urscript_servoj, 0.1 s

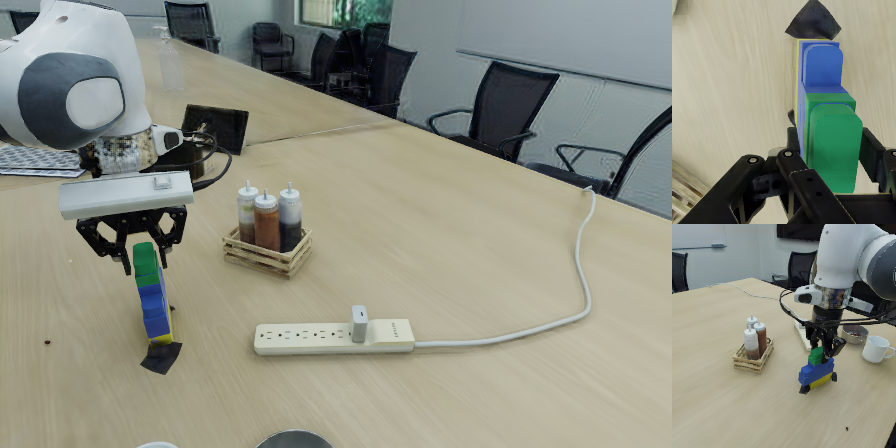R joints -1 22 26 -124 -13 144 -36, 506 247 132, -1 2 -100, -93 35 2, 46. Camera 371 -262 502, 63 57 -53, 70 -71 6
servoj([-0.0091, 0.3772, 0.4527, -2.1704, -0.2349, 2.5059, -0.6280])
rq_move(122)

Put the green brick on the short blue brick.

servoj([-0.0054, 0.3602, 0.4489, -2.1823, -0.2373, 2.5054, -0.6175])
